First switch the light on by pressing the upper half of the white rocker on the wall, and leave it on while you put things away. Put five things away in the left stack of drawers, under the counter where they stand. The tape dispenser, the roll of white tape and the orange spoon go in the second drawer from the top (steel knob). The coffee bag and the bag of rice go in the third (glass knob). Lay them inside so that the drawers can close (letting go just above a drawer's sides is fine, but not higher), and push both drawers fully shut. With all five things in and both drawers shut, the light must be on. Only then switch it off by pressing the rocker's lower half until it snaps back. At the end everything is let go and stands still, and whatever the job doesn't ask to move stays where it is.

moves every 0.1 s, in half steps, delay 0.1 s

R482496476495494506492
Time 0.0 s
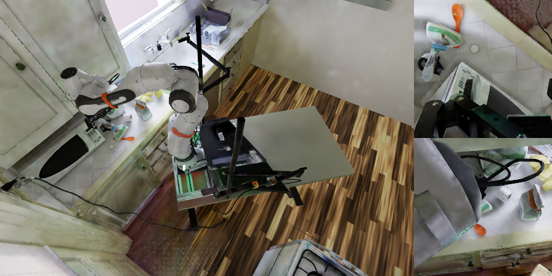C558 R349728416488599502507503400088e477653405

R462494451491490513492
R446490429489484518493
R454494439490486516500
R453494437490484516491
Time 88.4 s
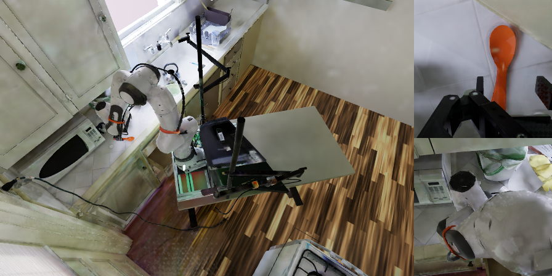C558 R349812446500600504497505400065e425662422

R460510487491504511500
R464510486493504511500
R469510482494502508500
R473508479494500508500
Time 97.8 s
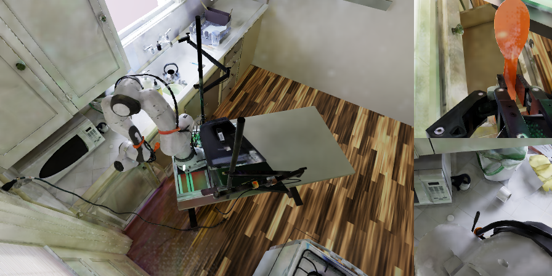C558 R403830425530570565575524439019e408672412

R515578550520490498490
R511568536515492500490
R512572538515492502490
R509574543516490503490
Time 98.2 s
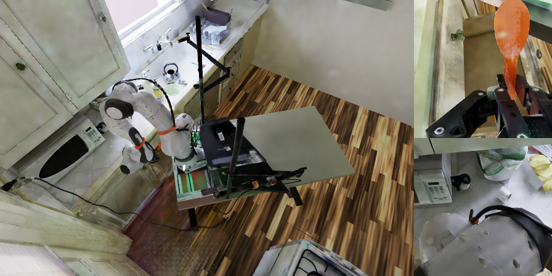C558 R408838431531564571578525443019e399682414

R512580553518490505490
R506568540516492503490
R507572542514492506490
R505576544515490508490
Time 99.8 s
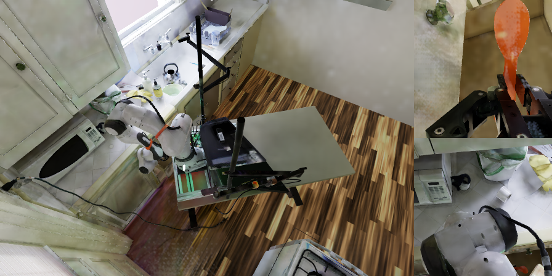C558 R412877459522556580578540451019e382724422

R505596536495500512490
R507592536495500512490
R505572524495500510490
R504564520495498510490
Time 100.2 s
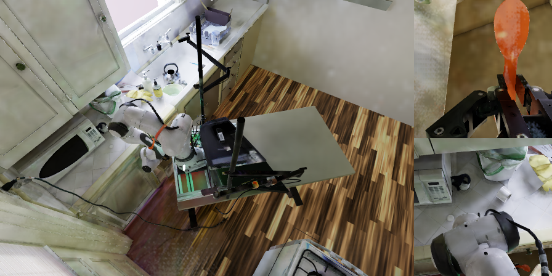C558 R413888465522557580576541450019e383733425

R503556516495498510490
R503550516494498508490
R503546516494498508490
R504542513494498508490
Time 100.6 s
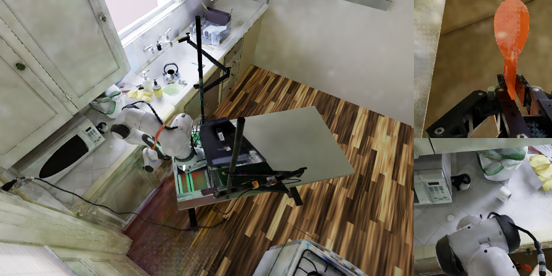C558 R414893467520557580576542450019e383739426

R504538511494498508490
R503534510494500508490
R502534508494500508490
R502532508496498508490
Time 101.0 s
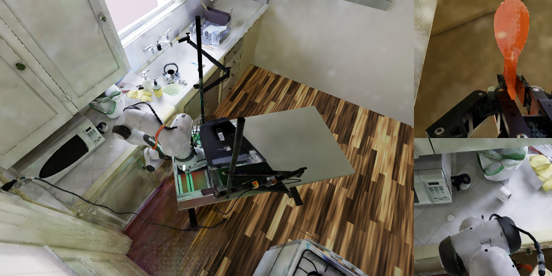C558 R415897469520557579576543450019e384742427

R502528506496498508490
R501524504495498506517
R501518502495498506517
R499516503494498506517
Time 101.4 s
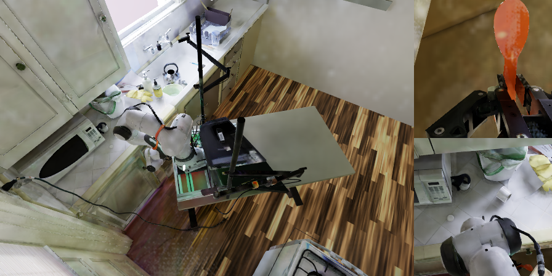C558 R415899469520557580576543451027e384744427

R498514501494498506509
R498512501494498506500
R503510501495500506500
R502506499
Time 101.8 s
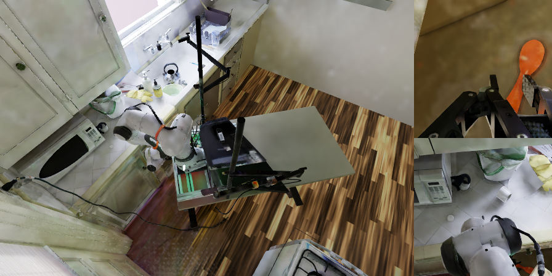C558 R415900470518559579575543450036e384744427

R502504499
hold
hold
hold
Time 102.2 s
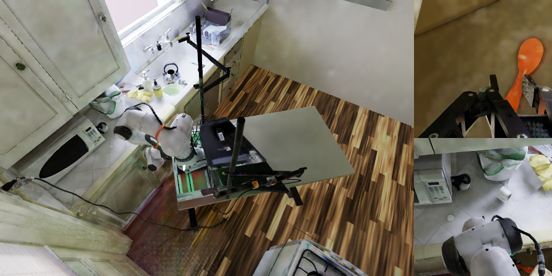C558 R415900470518560578574544450036e385744428

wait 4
R489482491506506513500
R476466482512514526500
R466446471518518536500
R460428464521518540500
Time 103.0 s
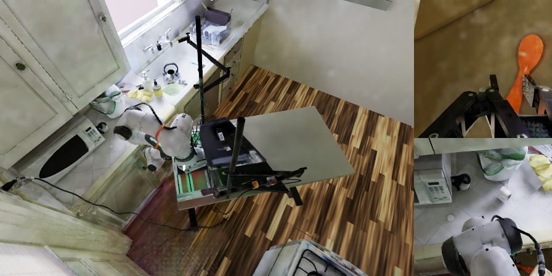C558 R413900469516559579566553447036e384743427

R462402453519520542500
R466382446517520541500
R488364435500516521500
R508350424486510502500
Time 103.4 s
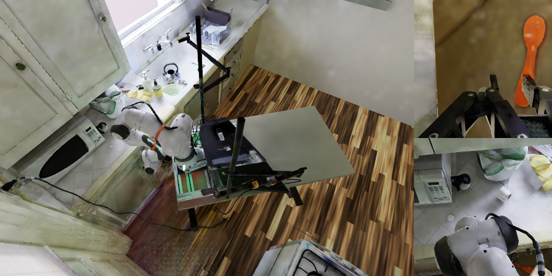C558 R406891461511558580549567445036e383734424

R528340416480510489500
R532370440484508488500
R537368436483508484500
R534364435484510482510
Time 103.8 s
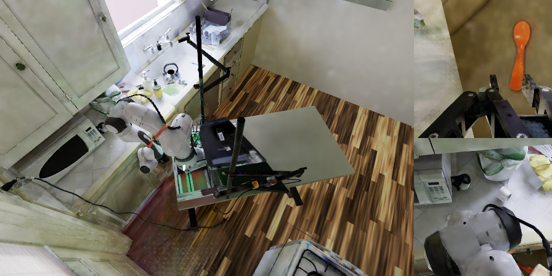C558 R408875451515566574548561437036e384716423

R532350427481512481510e560330484
R519332431481514481514
R510362457487510485506
R505356463488510487505
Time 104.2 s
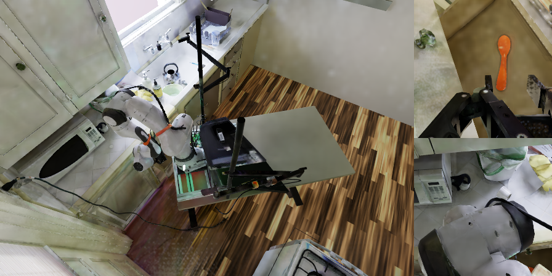C558 R410859440525571566548551428052e391697422

R499352471486512488507
R491340471482516489507
R471328482477516494513
R459322490475516499507
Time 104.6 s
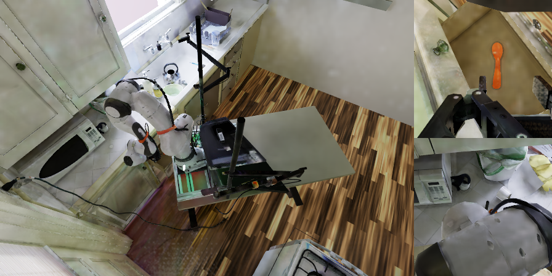C558 R406841435533575557543542420059e404678419

R477362499482510502515
R469372508479508507510
R463382507474508510507
R442386516465508517508
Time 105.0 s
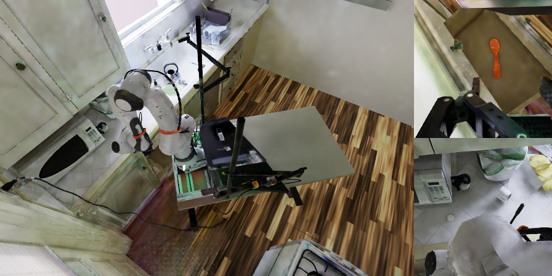C558 R398824436535582545535533412074e422662414

R427386529463506524507
R427394541463504528509
R433404546464502532500
R443422551466500533500
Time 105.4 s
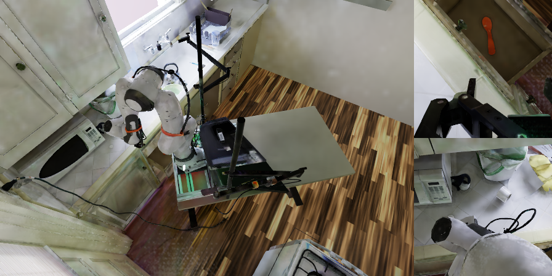C558 R384809442524594526526520406084e437655408

R450436553469498535500
R466456540477496526500
R467464544479496527500
R462468547480496531500
